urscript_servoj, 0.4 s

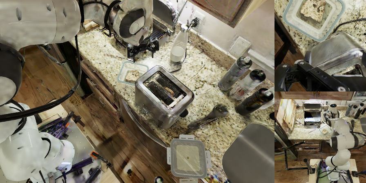R joints -14 3 17 -118 -6 124 124, 570 17 246, 3 -6 -100, 89 -46 6, 88. Camera 196 -345 872, 32 35 -88, 73 -68 0
servoj([-0.2400, 0.0507, 0.2962, -2.0626, -0.0991, 2.1643, 2.1622])
rq_move(0)

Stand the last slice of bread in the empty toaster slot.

servoj([-0.1981, 0.0351, 0.3275, -2.1826, 0.0146, 2.3234, 2.4032])
rq_move(1)
